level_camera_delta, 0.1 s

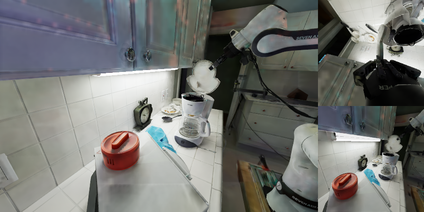R 334 19 769, -39 68 62, -62 31 -72, 6. Camera 501, 1 35 94, 100 -3 0

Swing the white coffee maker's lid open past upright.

R518486542477496512494
